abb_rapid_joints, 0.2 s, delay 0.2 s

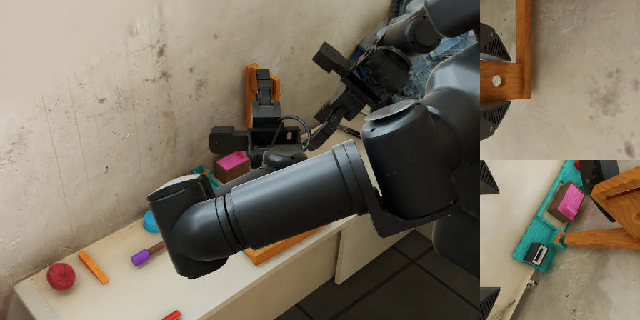R joints -100 -50 122 -127 -116 12 -44, 436 -72 99, 48 29 -83, 50 -86 -1, 108. L joints 120 128 83 -129 152 -45 -15, 510 4 234, 77 -64 -1, 1 0 100, 52. Camera -318 775 904, 60 -51 -61, -65 -76 0
T_ROB_R: MoveAbsJ [-99.8,-50.2,122.3,-126.9,-115.8,12.5,-44.4], vmax, fine, tool0;
T_ROB_R: g_MoveTo 107.8;
T_ROB_L: MoveAbsJ [119.8,128.1,83.1,-129.0,151.7,-44.9,-15.4], vmax, fine, tool0;
T_ROB_L: g_MoveTo 51.9;

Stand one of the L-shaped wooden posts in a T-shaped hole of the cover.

T_ROB_R: g_MoveTo 107.4;
T_ROB_L: MoveAbsJ [119.8,128.8,83.5,-126.1,152.7,-42.5,-16.8], vmax, fine, tool0;
T_ROB_L: g_MoveTo 32.3;
